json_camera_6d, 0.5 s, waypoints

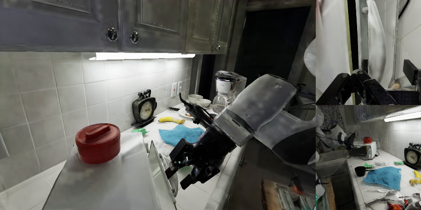R 47 193 397, -69 72 13, 70 61 37, 55. Camera 489, 4 -94 -34
{"arm": {"position": [0.047, 0.193, 0.397], "rotation": [-0.188, -0.340, 0.922, 0.704, 0.608, 0.367], "gripper": 0.055}}

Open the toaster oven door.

{"arm": {"position": [0.055, 0.185, 0.393], "rotation": [-0.184, -0.338, 0.923, 0.708, 0.606, 0.363], "gripper": 0.075}}
